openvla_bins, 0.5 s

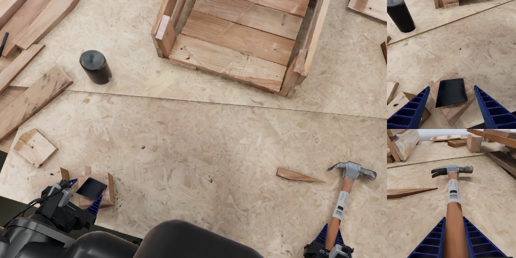R 384 277 1052, 36 -72 59, 92 38 -9, 32. L -274 156 981, 40 -48 78, 86 50 -13, 79. Camera 1120, 0 -25 -97

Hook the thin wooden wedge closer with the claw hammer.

129 130 137 128 128 128 0 128 128 128 128 128 128 197
